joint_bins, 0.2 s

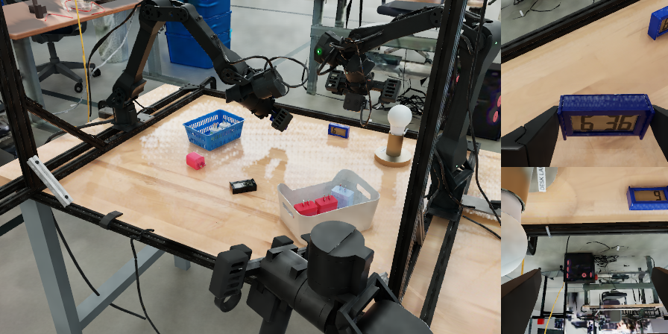R joints -15 87 62 -49 42 -111, 201 -202 167, 70 -2 -71, 2 100 -1, 80. L joints 9 118 71 -15 -47 -41, 176 37 69, 76 -22 -62, -40 -90 -17, 61. Camera -984 -504 647, 76 41 -50, 48 -88 0

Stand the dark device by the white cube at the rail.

128 128 128 128 128 128 254 143 133 121 158 103 119 150
